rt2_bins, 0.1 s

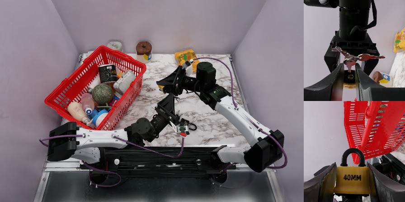R 279 -11 320, 40 88 -24, 1 -27 -96, 47. L 201 -53 335, 68 -70 22, -3 -32 -95, 16. Camera -147 38 932, 49 -1 -87, 0 -100 1

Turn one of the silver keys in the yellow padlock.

0 128 128 128 128 128 128 255 129 129 128 128 128 128 255
